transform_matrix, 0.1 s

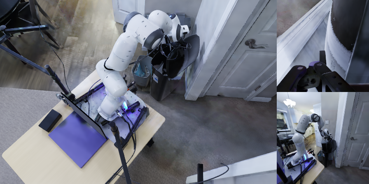R 646 -105 106, 24 -29 -93, 3 96 -29, 56. Camera -347 -490 1360, 34 28 -90, 64 -77 0
matrix: -0.971 0.033 0.236 0.646 -0.038 0.956 -0.291 -0.105 -0.236 -0.292 -0.927 0.106; gripper: 0.056

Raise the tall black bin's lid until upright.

matrix: -0.967 0.088 0.240 0.627 0.042 0.981 -0.191 -0.144 -0.252 -0.174 -0.952 0.121
